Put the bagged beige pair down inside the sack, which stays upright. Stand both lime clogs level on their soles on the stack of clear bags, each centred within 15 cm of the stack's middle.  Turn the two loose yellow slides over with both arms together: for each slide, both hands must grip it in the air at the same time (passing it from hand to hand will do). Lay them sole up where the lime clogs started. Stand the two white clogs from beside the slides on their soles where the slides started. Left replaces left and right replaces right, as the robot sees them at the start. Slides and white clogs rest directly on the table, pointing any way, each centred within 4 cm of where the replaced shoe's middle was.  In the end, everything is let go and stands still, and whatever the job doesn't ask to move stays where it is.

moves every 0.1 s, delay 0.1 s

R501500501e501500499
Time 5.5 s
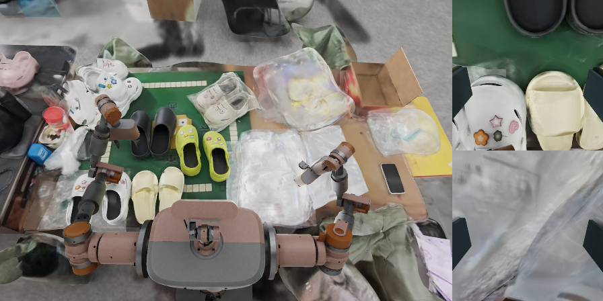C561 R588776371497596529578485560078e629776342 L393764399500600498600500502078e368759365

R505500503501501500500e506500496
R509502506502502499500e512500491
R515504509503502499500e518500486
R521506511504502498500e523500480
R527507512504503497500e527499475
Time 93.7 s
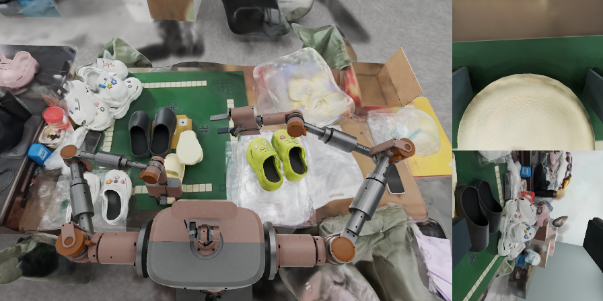C561 R491715396405531509469405500078e637703357 L437804347499598479400500505078e356729368

L494500502500515500500e503507500
L492500502500519500500e504508501
L497500505500512500500
L501500509
L502500509
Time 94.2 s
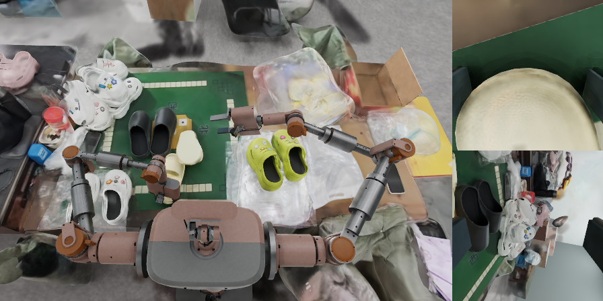C561 R491715396405531509469405500078e637703357 L435804349494598480404500528078e357731368

L501500507
L501500504e502508499
Le501510499
L501500499500499500480
L500500499500500500480
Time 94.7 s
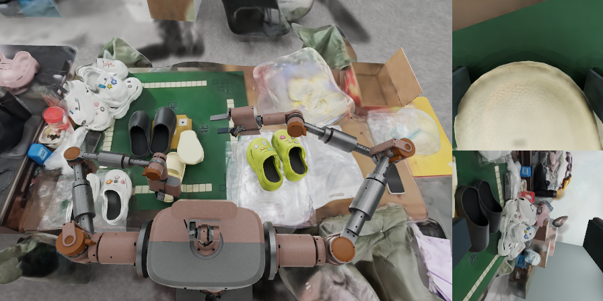C561 R491715396405531509469405500078e637703357 L435804351494598480404500528074e358732368

L500500500500500500488
L500500500500500500488
L500500500500500500488
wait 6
L499500496
L498500493
L497499488
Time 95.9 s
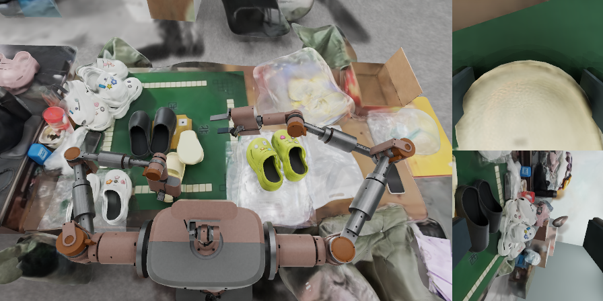C561 R491715396405531509469405500078e637703357 L435804351494598480404500528071e358733368

L497499484
L497499483
L497499484e499512498
L497500488e500514497
L499500491
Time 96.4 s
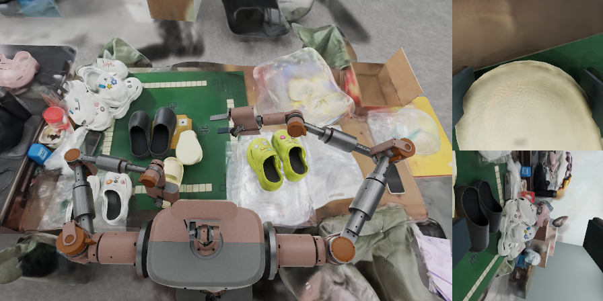C561 R491715396405531509469405500078e637703357 L434803343494598480404500528071e357735368

L499500495
L500500498
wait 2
L500498500
L500496500
L500493500
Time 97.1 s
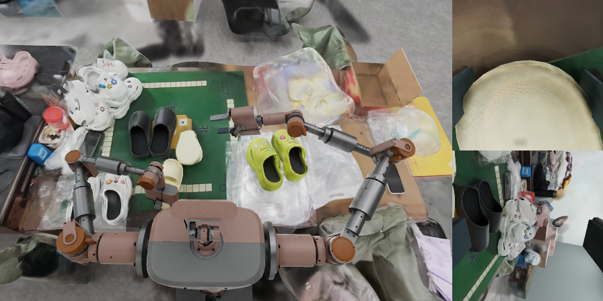C561 R491715396405531509469405500078e637703357 L433803341494598480404500528071e357737367

L500492500
L500493500e502506499
L500495500e502509499
L501498499
hold
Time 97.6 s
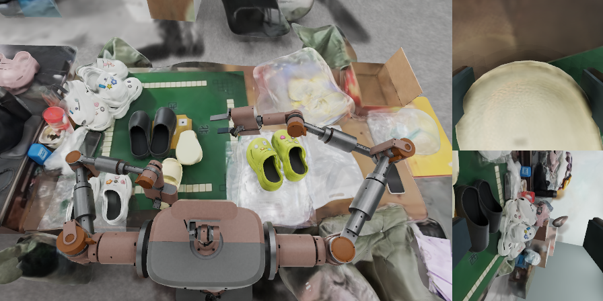C561 R491715396405531509469405500078e637703357 L433800341494598480404500528071e357738367

hold
hold
L499495496498500500490
L497491492496500500490
L497478492496500500490
L498466494
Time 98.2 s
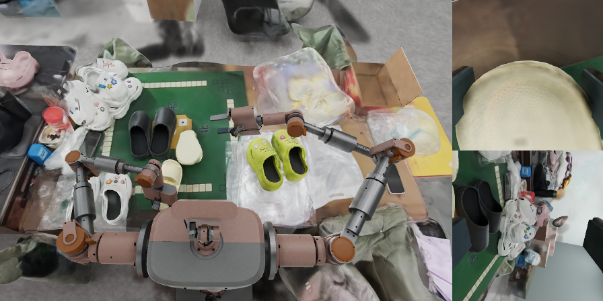C561 R491715396405531509469405500078e637703357 L432796338494597475404501529071e357735367

L500459499e505482505
L500457501e506481505
L502455504500502498490
L503453507501505497490
L505453514503509494490
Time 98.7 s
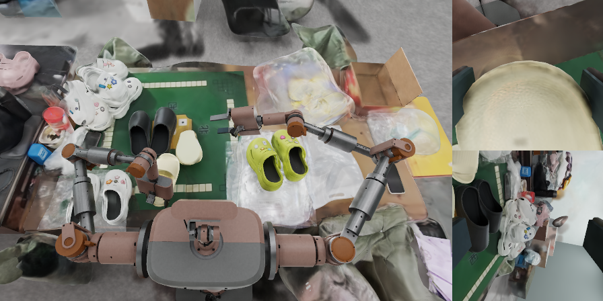C561 R491715396405531509469405500078e637703357 L432776338495597475405502530071e358726369

L506454518504512492490
L508458521504513491490
L508461522505515490490
L508463522505515490490
L508463522504514490490e505493502
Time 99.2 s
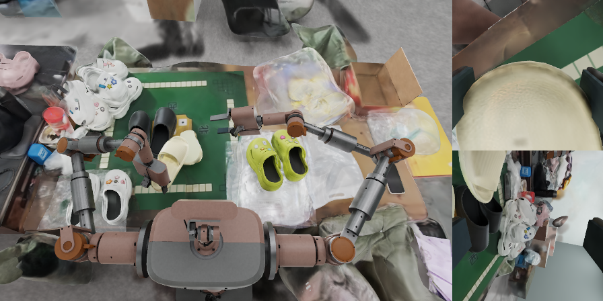C561 R491715396405531509469405500078e637703357 L435753349505598483418514556070e359716370

L508465521504514491490e506494502
L508466520504513491490
L507474515503510493490
L505480511502507495490
L503490506501504497490
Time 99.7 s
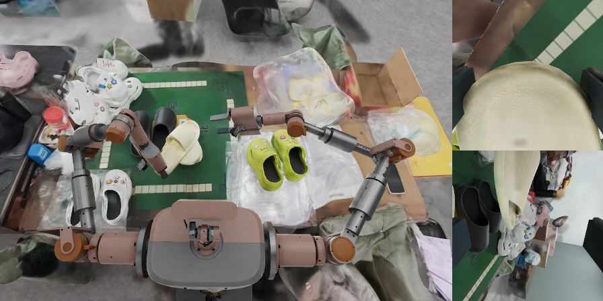C561 R491715396405531509469405500078e637703358 L439739357515598486434520572070e361713371

L501497502
hold
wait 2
R489505502
R478510504498501501500
R465516505
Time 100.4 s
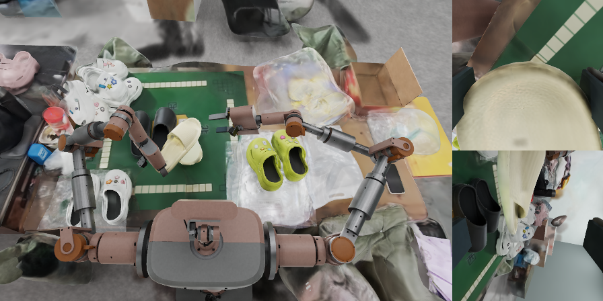C561 R488715397405530510470405500078e635703359 L439737358516598486436521573070e362712371

R458520505498500501500
R457518503
R460515503e464490514
R469510502e471488509
R477507501
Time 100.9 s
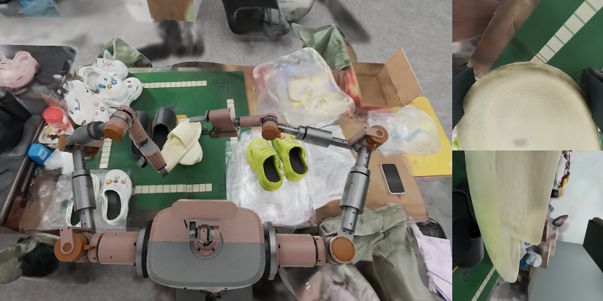C561 R469723399405529509471404503078e620702367 L439737358516598486436521574070e362712371

R488504500500500500460
R496502500500500500460
R499501500500500500460
R500500500500500500460
R500500500500500500464
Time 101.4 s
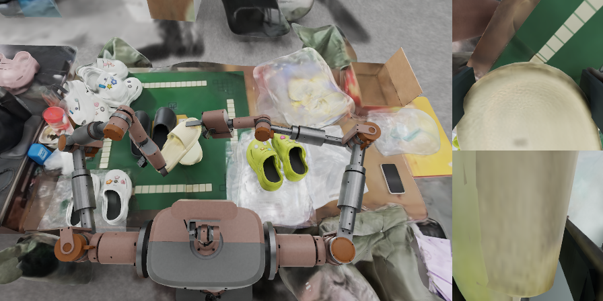C561 R465725399405529509471404503037e615700368 L439737359516598487436521574070e362712371

R500500500500500500465
R500500500500500500465
R500500500500500500465
L500499500500500500514
L500499500500500500509
L495489497
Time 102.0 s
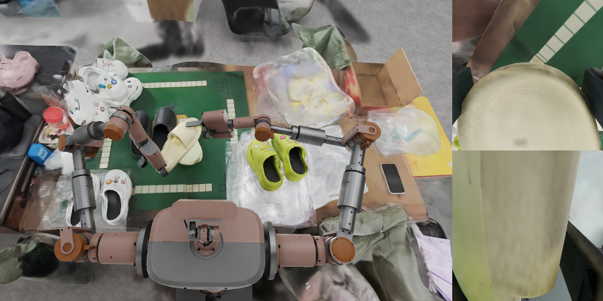C561 R465726399405530509471404503036e615700368 L439737358516598486436521574078e361711370

L490479494
R503496498508496495490 L478478489497490505500
R507493497516492490490 L468481487493481509500
R511487495525488484490 L464493488490475512500
R513482494532484480490 L464504489489470514500
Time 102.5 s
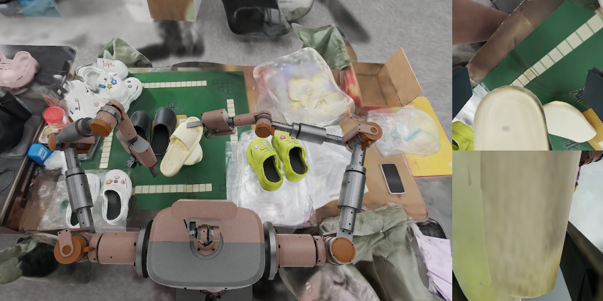C561 R468724398409542506458412479036e613696367 L428729353509598481418518554078e355705367

R514480493534483479490 L463511489488469515500
R513479494534484479490e487454487 L463513488488469514500
R513483494534482479490e486455485 L464519490490475511500
R512486494535481480490 L465525491492480508500
R507496496535476483490 L469530492494486504500
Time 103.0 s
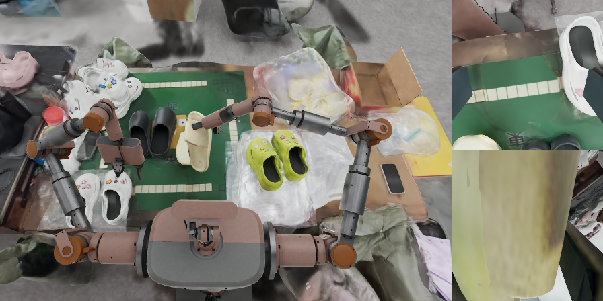C561 R474716396426566513450458424036e608680364 L411736348502594466400505508078e341706359

R503505499534471485490 L472533493496491501500
R500511500532470485490 L474536494498494500500
R499512500533470486490e490494499 L475537495499496499500
R503523497533469487490e499497499 L476537495500497498500
R508534495532469487490 L476537494499497499500
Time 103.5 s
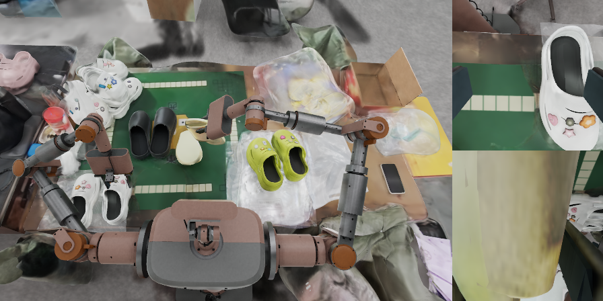C561 R475719395436574521498525403036e604677363 L398753345505592462400504495078e326720348

R514552492528471490490 L477536494499496499500
R519564490525473493490 L478534495499496499500
R523572488524474493490e526521502 L483527496
R523571487524474493490e523518500 L487520496500498499500
R522570488523476493490 L493510498
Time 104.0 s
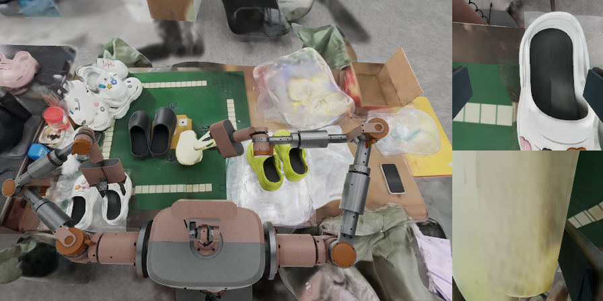C561 R483747390435572525549564441036e612686364 L388769343509592461401506491078e316730334

R520570489522477494490 L497503499
R514565492515486500490
R508559495508494505490e517560507 Le502506502
R504548497504498505490e511554504 Le503507503
R502539497502500504490
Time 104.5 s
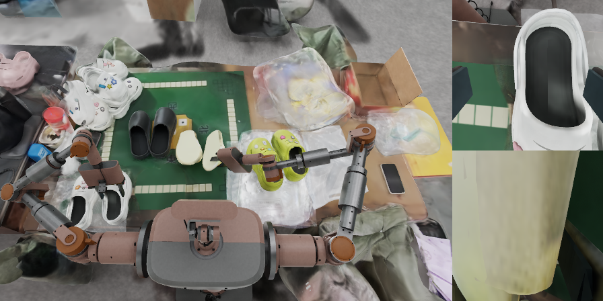C561 R490778387430565528560576475036e621706367 L386771342510592462401507490078e315732332

R500525499
R500516499
R500506500500500499540
R500503500500500499540
R500501500500500500533
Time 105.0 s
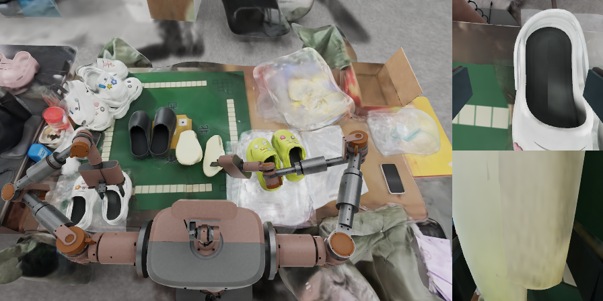C561 R490788386428563528559578476057e623719367 L386771342510592462401507490078e315733332

R500500500500500500508
hold
hold
hold
hold
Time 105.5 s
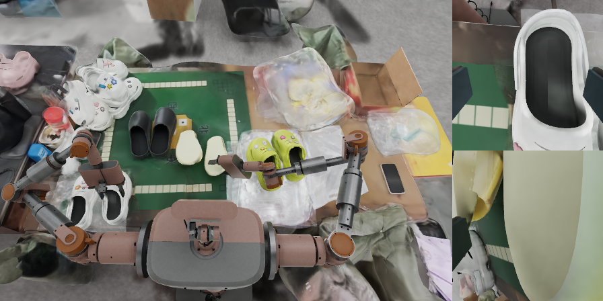C561 R490788386428563529559577476077e623718367 L386771342510592462401507490078e315734332

R507495498 L502510498500500500487
R513490495 L505519496500499500487
R522480492 L508532492501499500475
R529473489 L509541490501499500478
R530462489 L506538488500499500490
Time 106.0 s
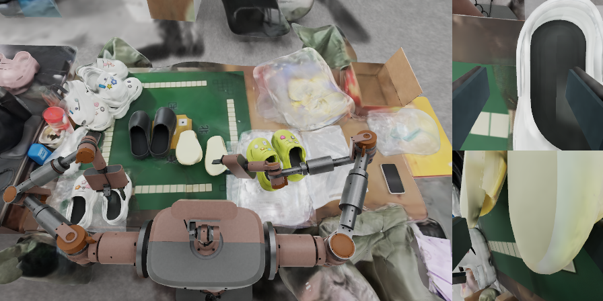C561 R497780383428563529558578476077e629709363 L389783341511593464401507489047e314738329

R529455490 L504532488
R519450494e513433473 L502523490e500516492
R510449498e502428472 L501517492e501515494
R505450500 L501509496500500500460
R504452500 L501504498500500500460
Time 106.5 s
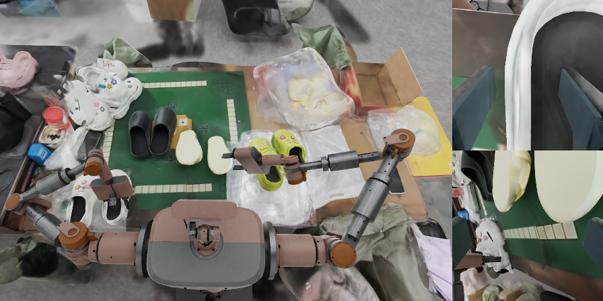C561 R506759380428563528558578476077e636685351 L390793336510592463401506488034e314744325

R503462500 L501501499500500500476
R502472500 L500500500500500500493
R501486501e494476484 L500500500500500500494
R500495501e495486492 L500500500500500500495e502506501
L500500500500500500495e502506501
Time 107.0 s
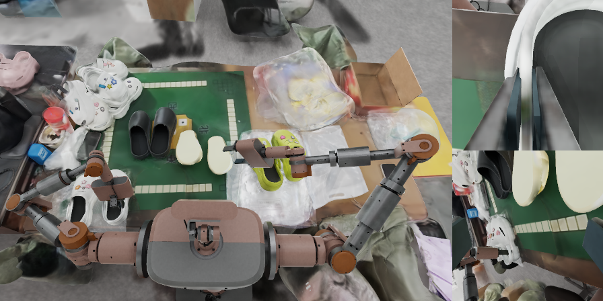C561 R506745379428563529558578476077e634666341 L391794336511592463401507488005e314745325

hold
hold
hold
L502491500
L505482500
L518475502500502500496
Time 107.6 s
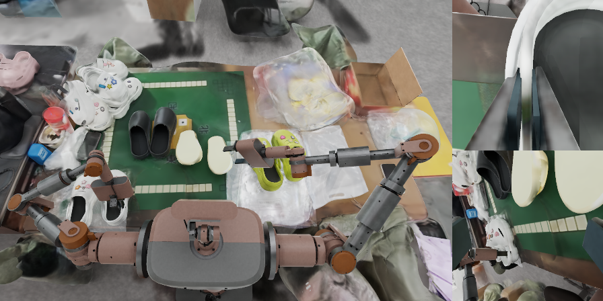C561 R507745379428563529559577476077e634665340 L391791336511592463401506488005e317745330

L530472503500504500496
L547482506501507499496
L558494508501509500496e555507560
L564500508500511500496e564509559
L565500507500511499496
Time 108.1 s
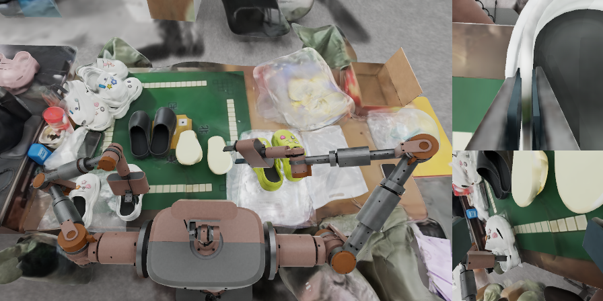C561 R507745379428563529559577476077e634665340 L415784338506592462400506499005e336745351

L563501506500509500496
L561502506500509500496
L550510504500507500496
L540516502500504500496
L526519500
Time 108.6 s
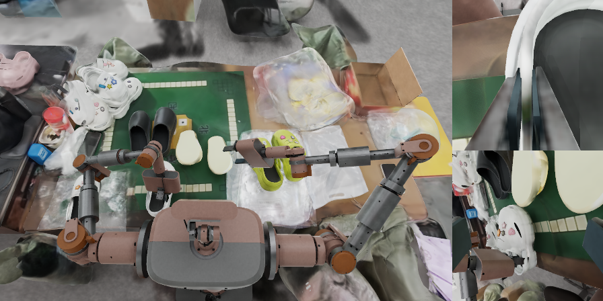C561 R507745379428563529559577476077e634665340 L440786341502593462401506511005e362745367

L517519499
L508515499
L503510500
L501505500500500500523
L500502499500499500523
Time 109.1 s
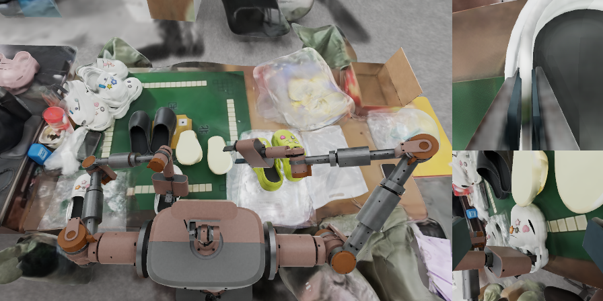C561 R507745379428563529559577476077e634665340 L446794341501592462401506512011e368749368

L500500499500500499511
hold
hold
hold
L500490504
L500479508
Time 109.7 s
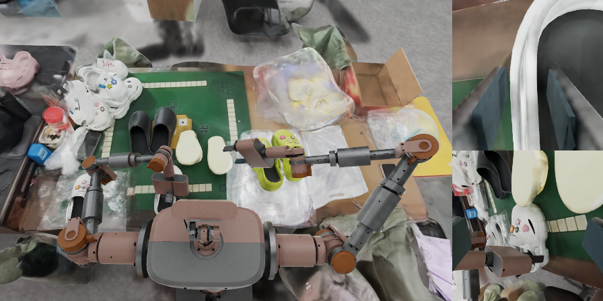C561 R507745379428563529559577476077e634665340 L446793341501592462401506511027e368748368

L497462508500500500505
L495451506500500500505
L488444497
L481442487
L463454485501500500505
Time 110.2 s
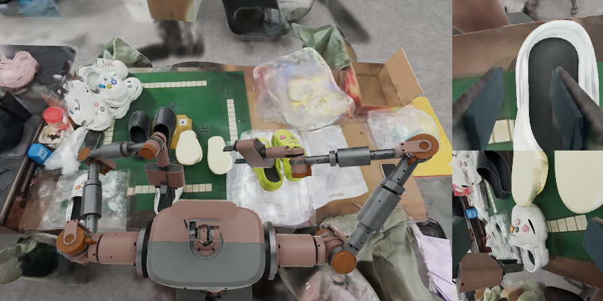C561 R507745379428563529559577476077e634665340 L443771342501592461401506510032e366737370

L448468489501498501505
L436487494501497502508
L432501497500497502507
L430507498500496502509
L430508498500496502507
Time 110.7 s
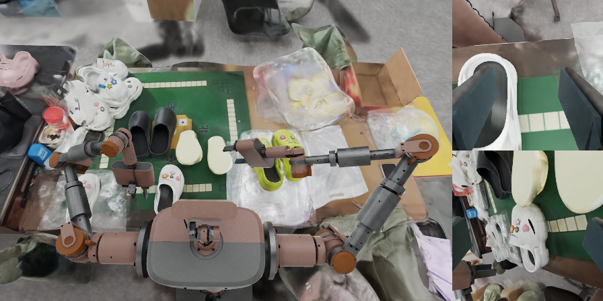C561 R507745379428563529559577476077e634665340 L414762338500593462400503507045e344732360

L430508498500496502508
L430508498500496502507
L430508498500495502509
L430508498500495502507
L430508497500495503508
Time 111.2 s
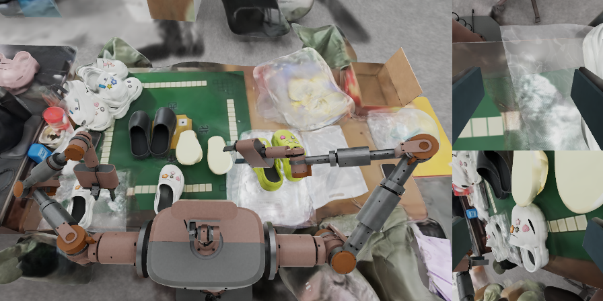C561 R507745379428563529559577476077e634665340 L378766338499593463400500504061e318738334

L430508497500495503507
L432508497500495503508
L435507497499494503506
L450505497499495502505
L463504497500496502500
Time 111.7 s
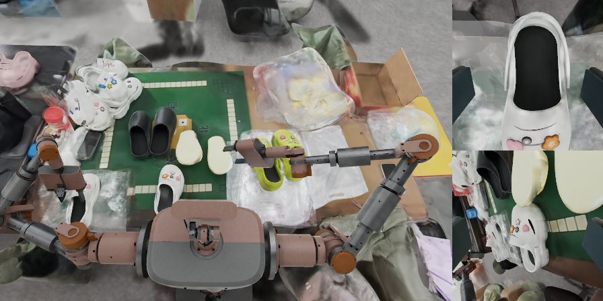C561 R507745379428563529559577476077e634665340 L345769337497593462400496498075e305739308

L481502498
L494501499
hold
hold
hold
L497510498500500499487
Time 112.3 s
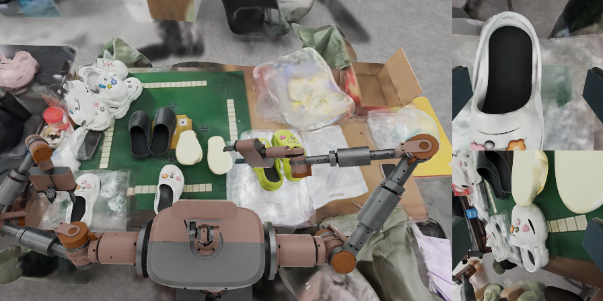C561 R507745379428563529559577476077e634665340 L337770336497593462400495495077e303737300

L495521495500500499487
L492534489499499501475
L490542486499499501479
L492539485499500501490
L496532485499500501495
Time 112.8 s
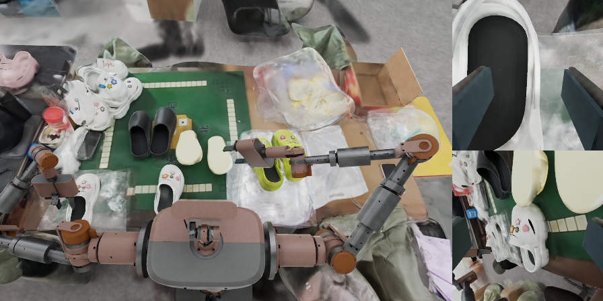C561 R507745379428563529559577476077e634665340 L335785333498593463400496495046e302735291

L499523488
L499517491
L499509496500500500460
L499503498500500500460
L499500499500500500476
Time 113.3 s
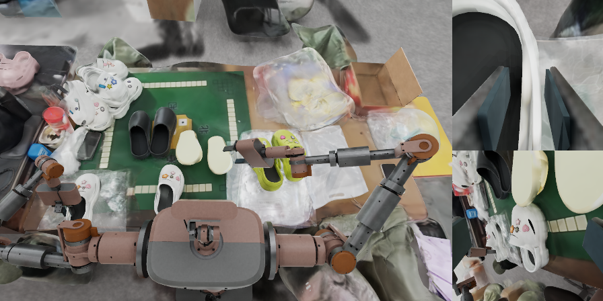C561 R507745379428563529559577476077e634665340 L334794329497593462400495495015e301732284

L500500499500500500494
L500500500500500500495
hold
hold
L503490500
L506480500
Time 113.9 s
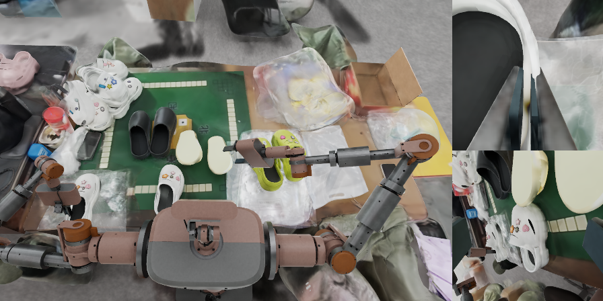C561 R507745379428563529559577476077e634665340 L334793329497593462400495495004e301732285

L523475503500499500497
L539473506
L556484509501500498497
L566495511501499499497
L571500511500499499497
